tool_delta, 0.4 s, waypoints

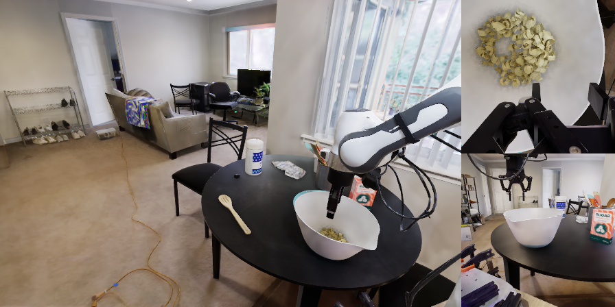R 347 485 609, -1 100 -1, -54 -1 -84, 55. Camera 706, 0 41 91, 100 -1 0

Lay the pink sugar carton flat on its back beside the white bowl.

R537324494501500479525
